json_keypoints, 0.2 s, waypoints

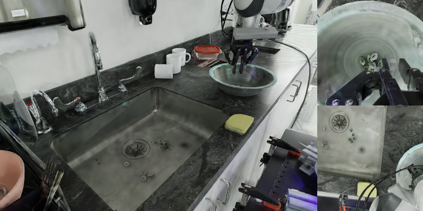R 386 -227 254, -1 1 -100, 84 55 -1, 21. Camera 193 590 572, 50 -69 -52, -82 -57 -3
{"arm": {"points": [387.2, -227.8, 374.0, 368.8, -238.2, 254.1, 402.9, -215.9, 253.9]}}

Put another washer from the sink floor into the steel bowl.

{"arm": {"points": [375.7, -282.4, 334.0, 367.7, -288.4, 214.0, 384.2, -277.1, 214.0]}}
